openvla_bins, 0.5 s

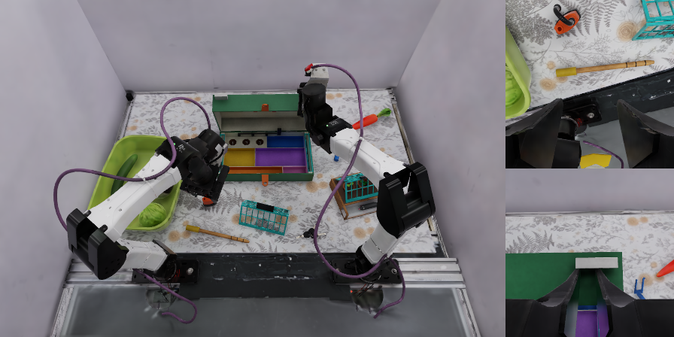R 170 -220 960, 2 -68 73, 100 0 -3, 15. L -135 76 881, 11 29 95, 94 28 -20, 60. Camera 972, -3 -51 -86

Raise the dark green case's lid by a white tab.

128 91 154 122 128 129 37 128 128 128 128 128 128 163
